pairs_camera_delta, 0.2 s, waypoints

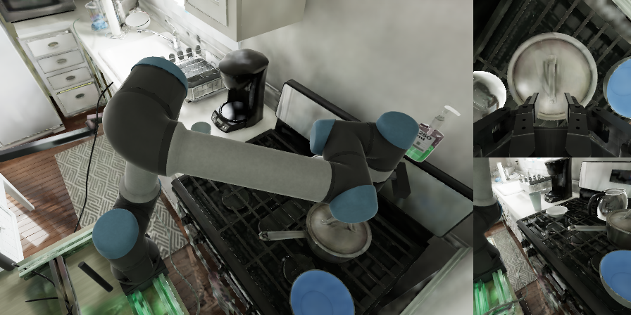R 315 133 735, 0 67 74, -27 72 -65, 32. Camera 886, 0 -67 -74

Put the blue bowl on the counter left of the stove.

position x=-1 y=+4 z=-1 rotation rx=+0.0 ry=-0.3 rz=-0.9 grip=+1
